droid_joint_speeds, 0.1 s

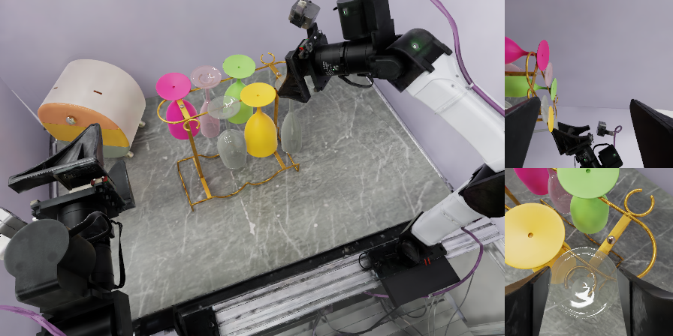R joints 25 89 102 -44 -14 -8, 367 -90 357, 65 58 -49, 67 -75 -1, 69. L joints 0 35 65 -31 -1 -90, 227 273 450, 100 1 -1, 1 1 100, 91. Camera -85 147 833, 49 -16 -86, -32 -95 0

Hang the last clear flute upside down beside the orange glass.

[0.00, -0.01, -0.02, 0.00, 0.00, 0.00, 0.69, 0.00, 0.00, 0.00, 0.00, 0.00, 0.00, 0.00]
